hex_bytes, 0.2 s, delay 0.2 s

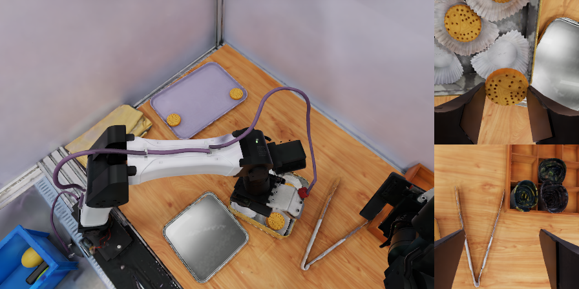R 361 490 82, 63 57 53, 73 -19 -66, 86. L 83 664 161, 21 95 -22, -48 -10 -87, 47. Camera 764, 0 90 43, 100 0 0

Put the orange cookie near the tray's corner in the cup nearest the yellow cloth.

8008008008008008000007B47ED8EC805806807936
